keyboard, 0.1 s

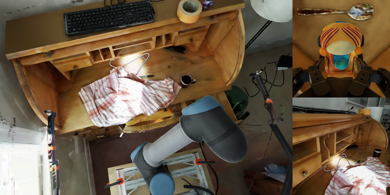R 399 1165 252, 3 100 4, 86 0 -50, 65. Camera 1260, 0 94 33, 100 0 0

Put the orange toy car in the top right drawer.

> f2 x40
